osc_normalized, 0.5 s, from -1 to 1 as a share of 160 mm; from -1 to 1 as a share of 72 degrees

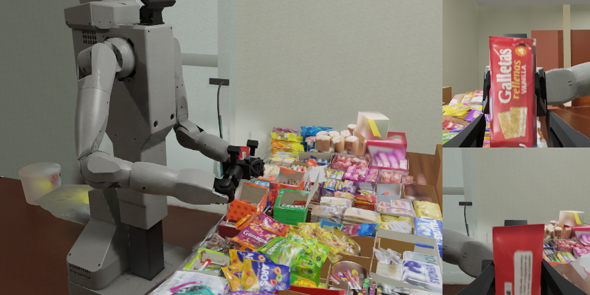R 533 -58 315, -14 96 26, 99 14 1, 39. L 530 -45 279, 13 -90 42, -99 -14 0, 56. Base. Camera 1214 -1496 933, -45 83 -34, 88 47 0

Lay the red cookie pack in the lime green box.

[-0.013, -0.117, -0.127, -0.136, -0.010, 0.013, 0.26, 0.003, 0.124, 0.010, 0.017, 0.001, -0.002, -0.29, 0.000, 0.000, 0.000]
